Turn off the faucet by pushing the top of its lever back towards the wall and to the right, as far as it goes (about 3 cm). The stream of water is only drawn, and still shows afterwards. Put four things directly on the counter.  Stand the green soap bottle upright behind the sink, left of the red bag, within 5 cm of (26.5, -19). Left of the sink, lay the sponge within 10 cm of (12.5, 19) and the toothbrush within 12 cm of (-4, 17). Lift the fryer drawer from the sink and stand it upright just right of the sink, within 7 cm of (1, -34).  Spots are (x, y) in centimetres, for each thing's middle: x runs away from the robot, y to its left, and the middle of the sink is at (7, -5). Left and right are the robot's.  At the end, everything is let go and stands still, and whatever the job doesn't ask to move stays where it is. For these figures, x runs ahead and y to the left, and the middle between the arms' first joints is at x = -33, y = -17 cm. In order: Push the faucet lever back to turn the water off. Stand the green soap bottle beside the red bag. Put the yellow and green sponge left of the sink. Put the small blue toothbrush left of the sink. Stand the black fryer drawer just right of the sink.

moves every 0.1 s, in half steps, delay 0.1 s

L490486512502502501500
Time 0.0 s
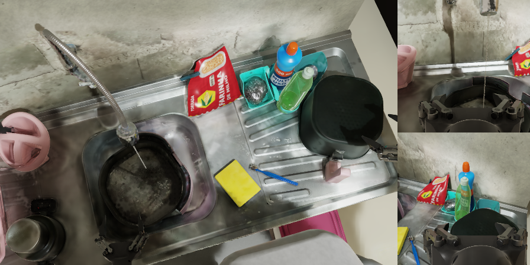C574 R605745327451559564579499561090e638711187 L447786279489530595599498512089e464729127

L482474524504502499500
L465448546510506501500
L454432559512508502500e433540525
L447414569515508505500e426548536
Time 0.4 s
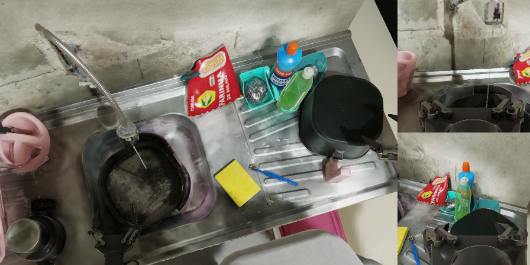C574 R605745327451559564579499561090e638711187 L442779286492527596600497509089e459734130

L449408574515508505500
L451404575516508503500
L456400574518508503500
L460400573515508505469
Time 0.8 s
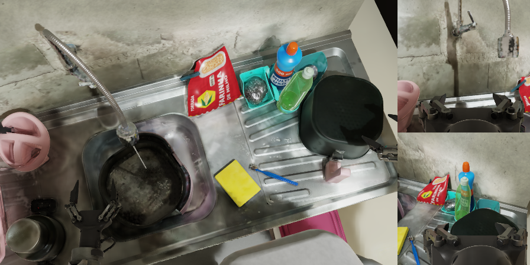C574 R605745327451559564579499561090e638711187 L432761301498516599600497503089e445745139

L463402572515508505469
L468396570516508503460
L472398569514508502469
L477400566516508503460
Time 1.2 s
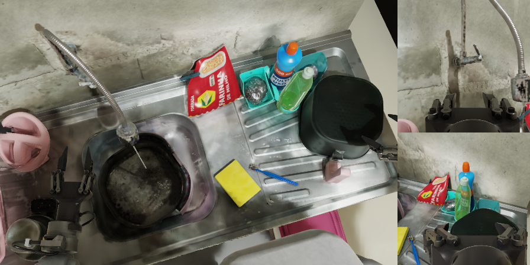C574 R605745327451559564579499561090e638711187 L426741315504506600600498497046e431754154

L481406561514506502471
L488434546510506501474
L490450532508504502485
L495480517e471490518
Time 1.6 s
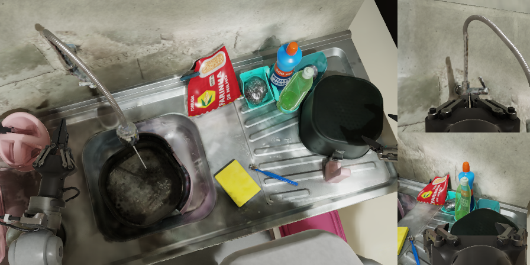C574 R605745327451559564579499561090e638711187 L422724326508497600600499492002e420758169

L498494506e482488503
L500504500
hold
hold
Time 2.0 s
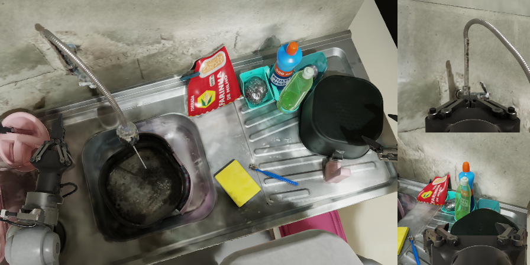C574 R605745327451559564579499561090e638711187 L422722327509496600600500491000e417758172

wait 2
L505500525
L510498547
Re506456495 L518496575
Re506442494 L522496597e455504603
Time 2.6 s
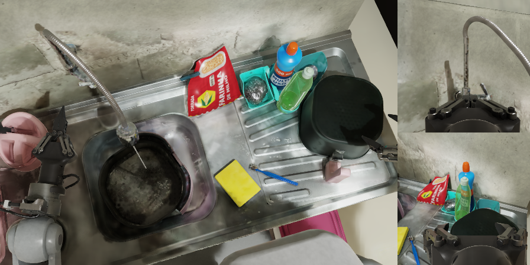C574 R605745327451558565579499561090e638710187 L423722334508496600600500492000e414758178

R504508495 L526498584e464498589
L525500560
R497496501e504452499 L528500544
Re504442499 L530498537
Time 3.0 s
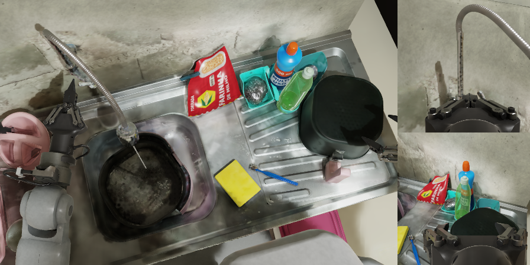C574 R605744327451558565579499561090e638704186 L429721350508496600600500492000e408759195

R503506499 L529498528e491498535
L528500524e487492527
Re502460501 L523500520
Re502452501 L520500517
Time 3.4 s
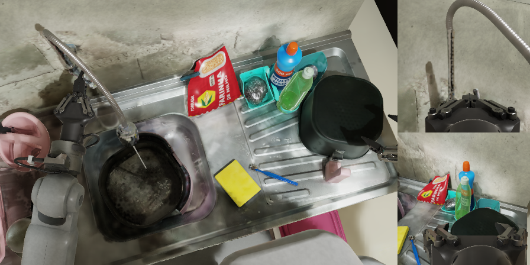C574 R605745327451559564579499561090e639699186 L433721355508496600600500492000e407759201

R489512509 L513500511
R475516526 L507502504e487488502
R446530546503498505500 L500502485e479480479
R430538562505498506500 L494502467
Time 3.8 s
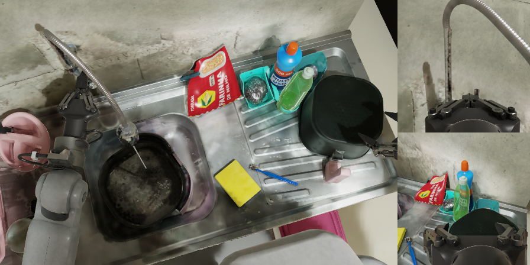C574 R602749332453559566580498560090e643696192 L434721355508497600600500492000e406757200

R413546569503496505500e549494593 L479500441
R407548576502496507500e549492610 L470500421
R410554568500494506500 L469506413
R418550567501496504500 L471508411
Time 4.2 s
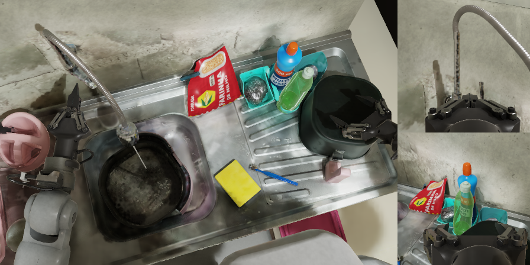C574 R588757346451556566580498560090e650698207 L429722343508496600600500492000e404753187

R438538550 L477506432
R452528533501498504500 L484504451
R478514518 L493500475
R492508504 L500498492
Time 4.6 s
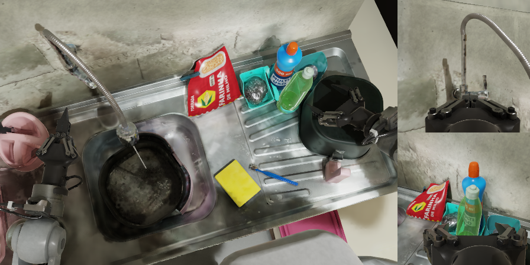C574 R577763355449555566579499562090e654699222 L424724331508497600600500492000e406747172

L503496499
L503496499
L503496499
L503496499
hold
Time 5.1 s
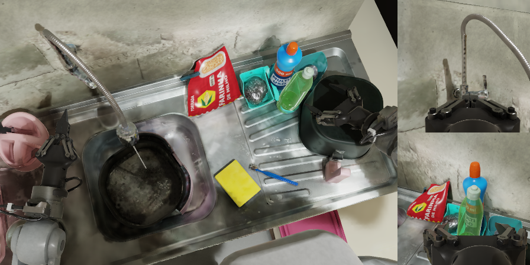C574 R577764355449555566579499562090e654699224 L424723331508497600600500492000e406747171

hold
hold
hold
hold
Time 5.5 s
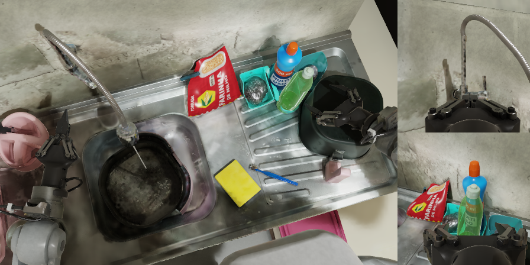C574 R577764355449555566579500561090e654698226 L424723330509496600600500491000e406747171

R489512515
R476526530
R460542540
R453548548
R456542541
